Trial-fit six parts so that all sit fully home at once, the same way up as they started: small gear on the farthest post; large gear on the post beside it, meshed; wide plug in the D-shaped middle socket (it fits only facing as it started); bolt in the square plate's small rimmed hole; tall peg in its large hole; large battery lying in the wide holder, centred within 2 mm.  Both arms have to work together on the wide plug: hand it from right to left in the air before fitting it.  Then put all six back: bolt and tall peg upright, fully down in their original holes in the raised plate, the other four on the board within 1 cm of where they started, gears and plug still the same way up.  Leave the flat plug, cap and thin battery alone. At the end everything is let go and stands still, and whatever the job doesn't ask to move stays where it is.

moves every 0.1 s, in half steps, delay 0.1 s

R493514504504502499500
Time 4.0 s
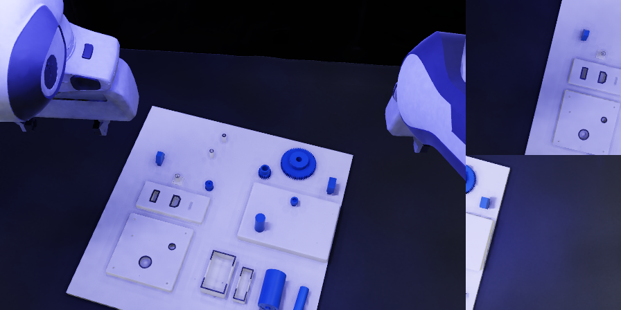C558 R566667359499600499600501496078e561582245 L441669368500600499600500494079e436581254

R484526506507504499500
R465556515516506497489
R455572521520508496489
R444592524524510495489
R444596524526512496500
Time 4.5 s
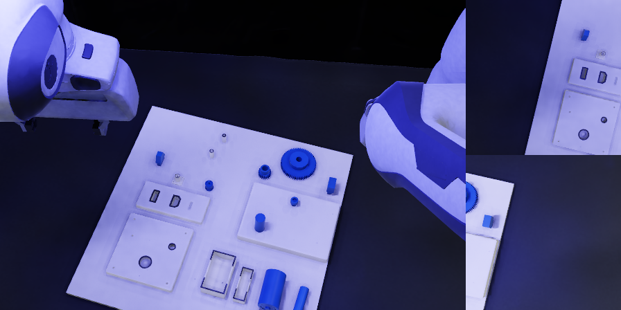C558 R561676362501600509600500492062e561581247 L441669368500600499600500494078e436581254

R441596527527514495485
R441596527527514495500
R443594529527512495486
R445596529527512495500
R447590527526512493488e349542631
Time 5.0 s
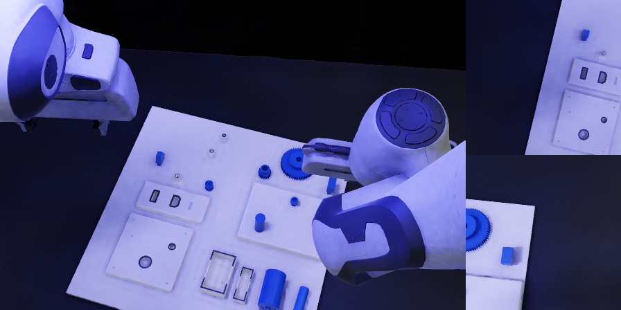C558 R546700368507595531598499480044e552575272 L441669368500600499600500494078e436581254

R433600526527512495500e307574622
R425608520526512499494e310584620
R430620511521510500500e314592619
R438620498511508504500e349582613
R449614486505506506500e385570602
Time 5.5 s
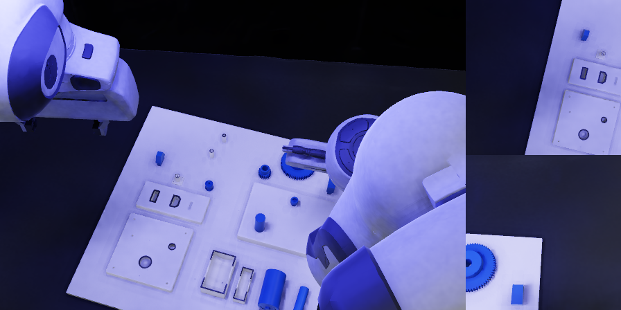C558 R541705375515587546597497475029e532581282 L441669368500600499600500494078e436581254

R459598480498504507500e420554585
R471572482498504507500e452538563
R485540492e478520535
R496508501
R497496503
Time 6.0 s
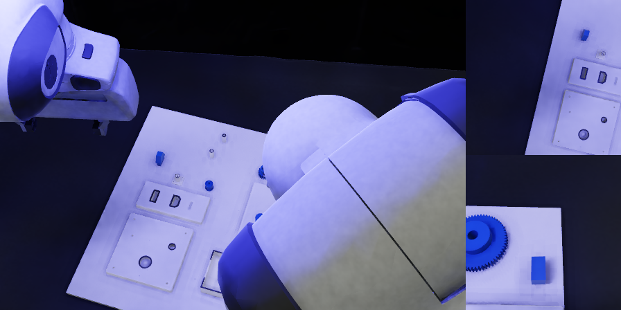C558 R536718373514587547596500472029e519589294 L441669368500600499600500494078e436581254

hold
hold
hold
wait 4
R502514509
R505528515498498501500
